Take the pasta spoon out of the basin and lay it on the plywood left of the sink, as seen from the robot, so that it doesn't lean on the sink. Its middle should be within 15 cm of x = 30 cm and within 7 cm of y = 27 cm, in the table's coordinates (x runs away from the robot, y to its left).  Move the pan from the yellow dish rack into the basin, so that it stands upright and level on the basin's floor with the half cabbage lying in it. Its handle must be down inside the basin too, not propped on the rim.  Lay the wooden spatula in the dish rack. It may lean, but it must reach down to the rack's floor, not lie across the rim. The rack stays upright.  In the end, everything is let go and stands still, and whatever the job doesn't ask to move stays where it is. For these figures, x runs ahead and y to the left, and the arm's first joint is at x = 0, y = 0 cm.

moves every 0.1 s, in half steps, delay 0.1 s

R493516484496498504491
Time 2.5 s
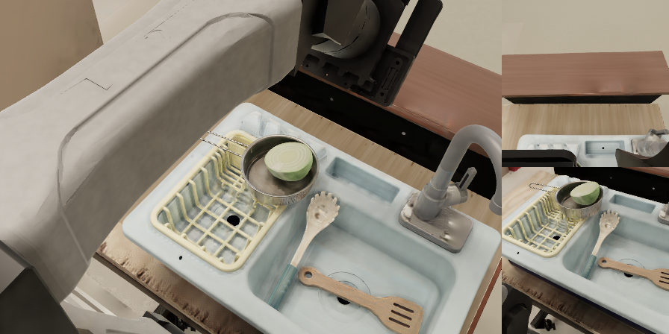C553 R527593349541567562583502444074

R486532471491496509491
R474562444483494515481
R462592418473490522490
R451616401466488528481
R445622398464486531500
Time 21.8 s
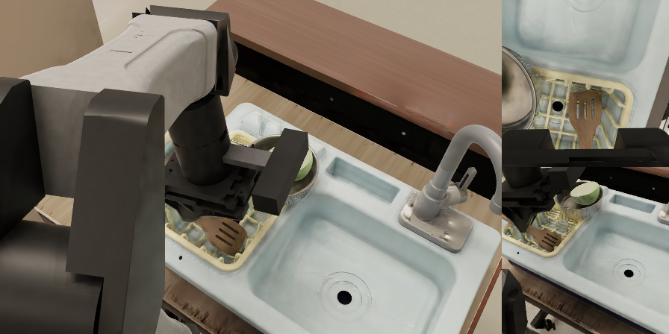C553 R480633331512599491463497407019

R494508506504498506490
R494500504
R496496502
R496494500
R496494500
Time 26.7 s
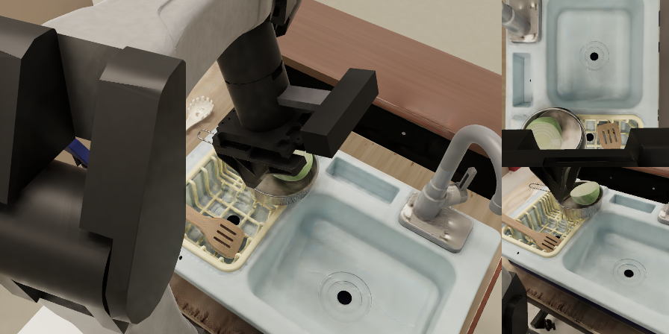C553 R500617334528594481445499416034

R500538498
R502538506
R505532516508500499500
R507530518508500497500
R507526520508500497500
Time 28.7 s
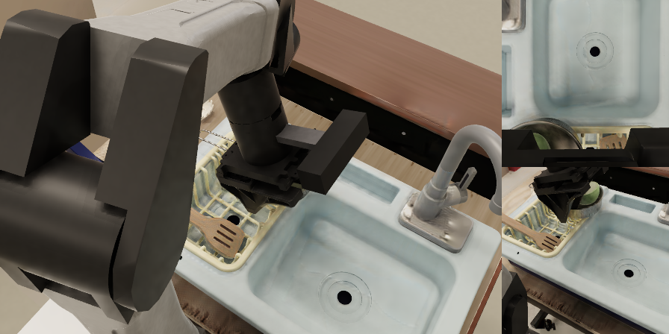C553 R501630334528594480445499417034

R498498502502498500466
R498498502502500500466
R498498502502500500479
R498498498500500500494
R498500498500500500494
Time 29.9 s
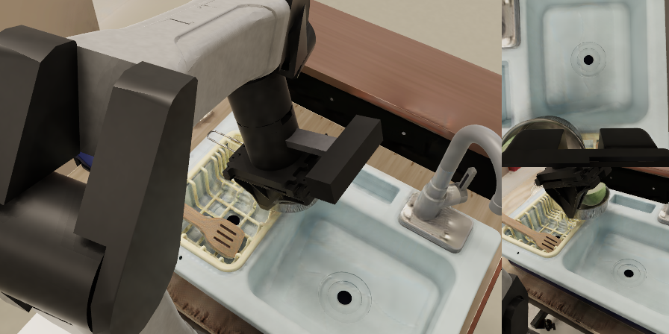C553 R505625328526595481438501422006

R541492393500532500494
R540510391498532502494
R550528410498532502494
R561540430502530498494
R569556457506526496494
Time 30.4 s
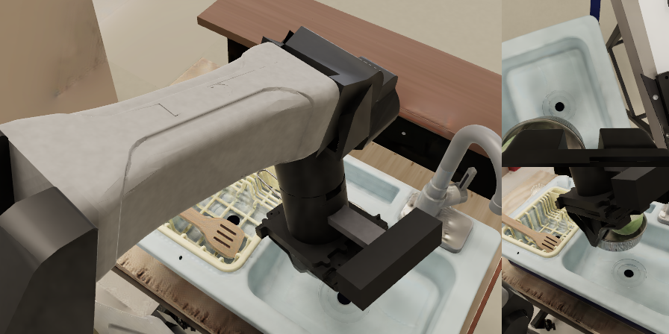C553 R513626308519595474420500440006

R572570475506522494494
R562574494506514494494
R550572504505508492494
R539558509507502489494
R531546510507502489494
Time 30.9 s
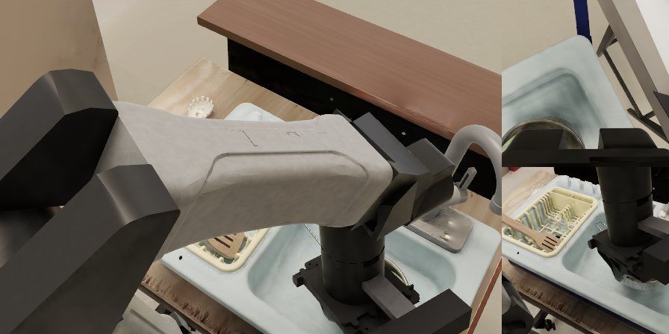C553 R522641302514595472412499452006

R527536510505500492494
R521530509504500494494
R517520507504500494494
R512510505
R510504503
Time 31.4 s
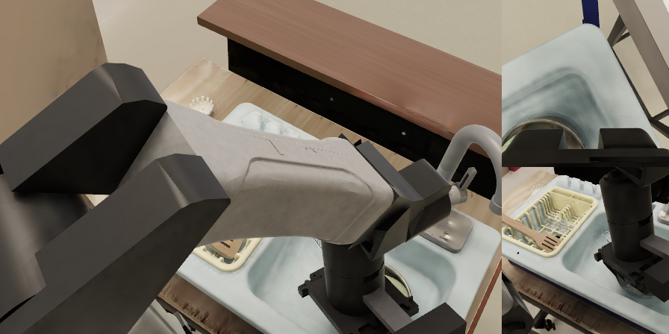C553 R523646303516595474412502452006

R510502503
R510502503
R508502501
R508502501
R508502501
R508502501
R506502502
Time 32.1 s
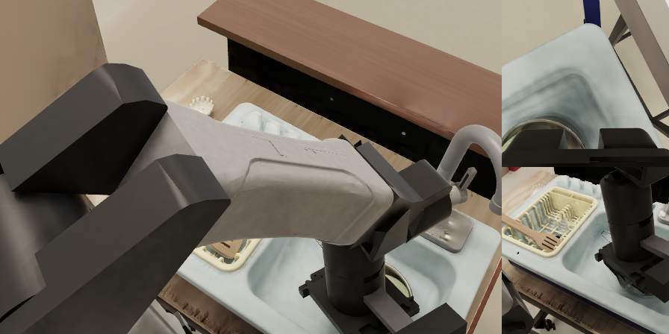C553 R524646303517595474412503452006

R506502502
R506502502
R506502502
R504502502
R504502502
R504502502
R504502502
R504502502
R504502502
R504502502
R504502502500500498514
R504502502500500498514
R504502502500500498514
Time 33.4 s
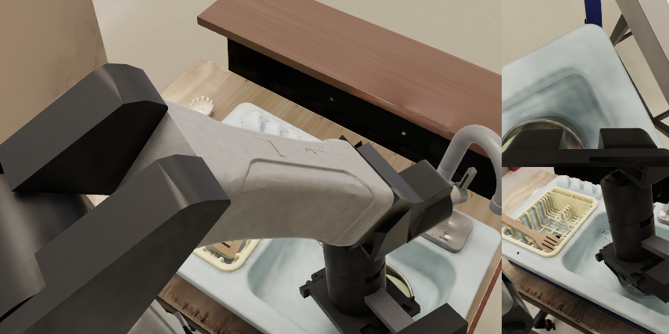C553 R525647304519595476412505452022

R496498496
R489498493496500504500
R487498493494500506500
R487498493494500506500
R487476493496500504500
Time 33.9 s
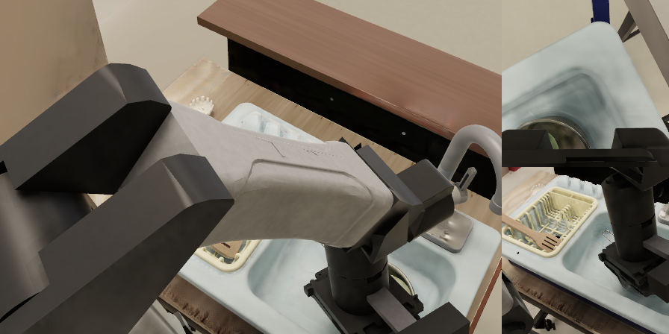C553 R526647304519595476412506452021

R492452497
R494414498500500498506
R496386500502500496506
R488368495502500496518
R475364486498500500513
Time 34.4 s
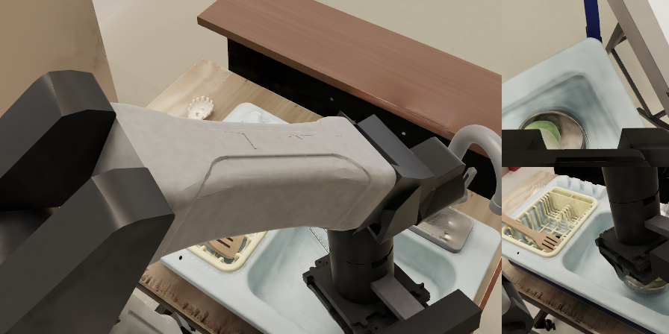C553 R525635303519595475412505453030

R464384478496500504518
R460404475494500506508
R464444478495498508506
R473472484494498506500
R483488491
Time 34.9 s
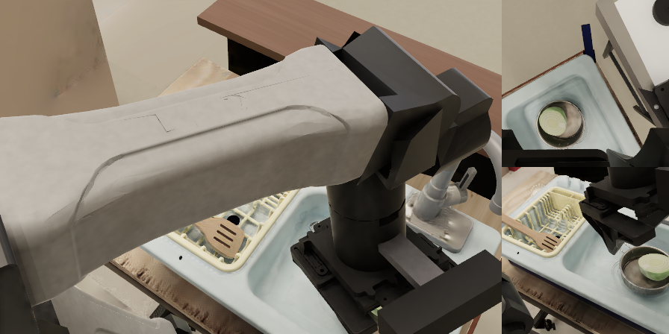C553 R521617301518595475412504453050

R494490496
R500488500
R502488502
R502490502
R504490504
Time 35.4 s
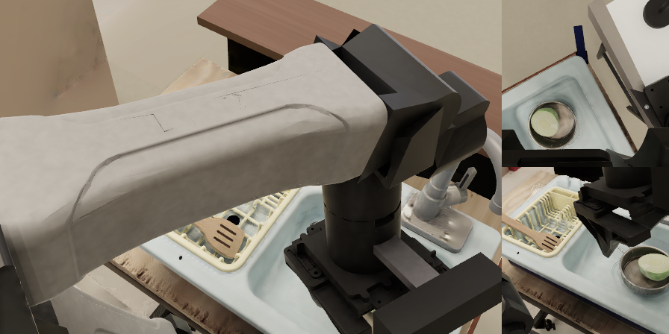C553 R520616300516595473412502453050

R502494502
R502496502
hold
hold
hold
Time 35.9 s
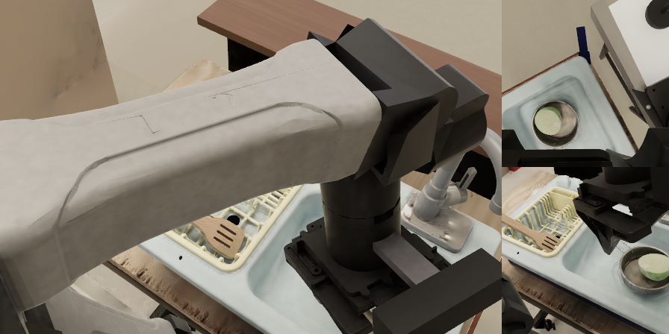C553 R520615300518595474412504453050

hold
hold
hold
hold
hold
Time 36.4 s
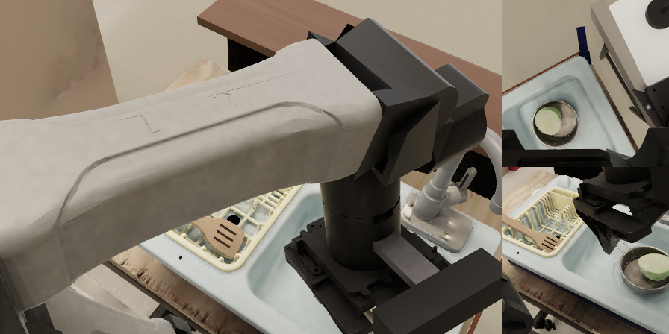C553 R520615300518595474412504453050

hold
hold
hold
hold
hold
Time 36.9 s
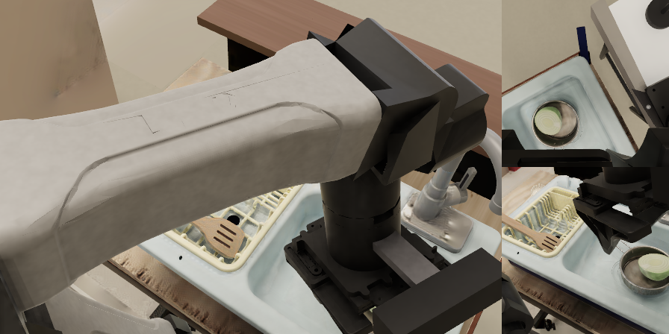C553 R520615300518595474412504453050

done
